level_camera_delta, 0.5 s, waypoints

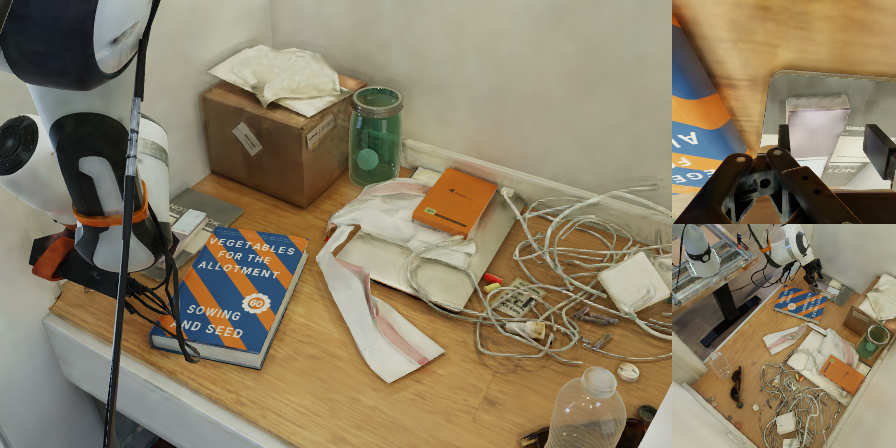R -284 626 740, 16 84 52, -93 -6 37, 57. Camera 662, 0 62 78, 100 0 0

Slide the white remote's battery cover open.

R524484551498500507445
